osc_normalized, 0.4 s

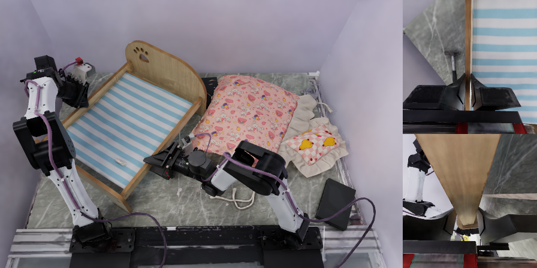R 239 162 98, 44 89 -10, -6 -9 -99, 50. L 478 421 124, 50 -31 -81, -54 -84 -1, 12. Camera -173 19 969, 52 -3 -86, -2 -100 3

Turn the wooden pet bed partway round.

[0.001, -0.098, 0.007, -0.003, 0.008, 0.167, 0.84, -0.183, 0.022, 0.009, -0.002, -0.010, 0.164, 1.00]
